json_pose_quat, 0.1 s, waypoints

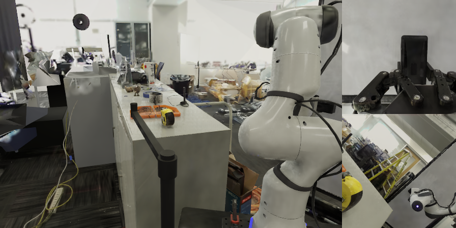R 643 -321 96, 50 -86 -1, -1 1 -100, 49. Camera -600 208 411, 94 15 -30, 15 -99 0
{"arm": {"position": [0.643, -0.321, 0.096], "rotation": [0.182, -0.187, 0.685, -0.680], "gripper": 0.049}}

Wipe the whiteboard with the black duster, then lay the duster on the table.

{"arm": {"position": [0.639, -0.318, 0.101], "rotation": [0.176, -0.178, 0.689, -0.680], "gripper": 0.009}}
